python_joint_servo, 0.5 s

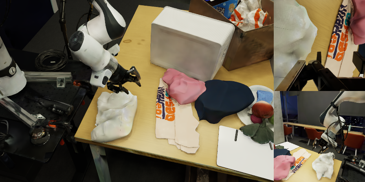R joints 52 25 -44 -131 97 152 -13, 589 81 154, 45 32 -83, 74 39 55, 60. Camera 798 -571 866, -19 66 -73, 96 28 0
arm.servo_j([0.899, 0.432, -0.767, -2.282, 1.691, 2.653, -0.235])
arm.gripper.move(0.060)

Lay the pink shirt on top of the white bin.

arm.servo_j([0.786, 0.629, -0.704, -2.032, 1.746, 2.481, -0.354])
